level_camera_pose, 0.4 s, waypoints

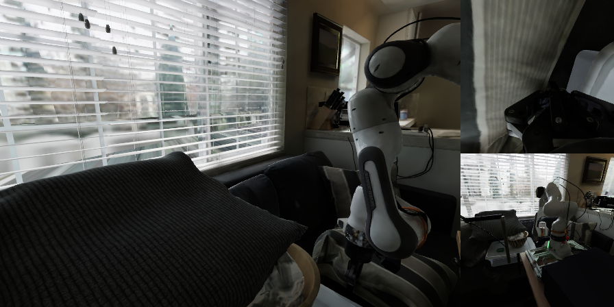R 368 565 608, -8 100 3, -67 -3 -74, 0. Camera 376, 0 20 98, 100 2 0
R592641402492600503433497426000

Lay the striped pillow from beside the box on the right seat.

R588621404489599502433494426000
